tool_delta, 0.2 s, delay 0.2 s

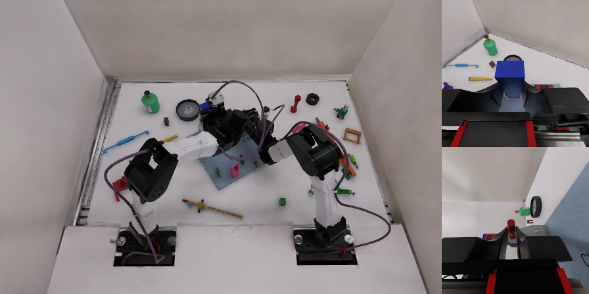R 19 823 631, -56 0 83, 0 100 0, 16. L -61 784 594, -50 18 85, 86 0 51, 40. Camera 950, -1 87 50, 100 1 0

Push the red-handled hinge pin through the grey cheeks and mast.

R502500499499498500484 L536508495499506483496
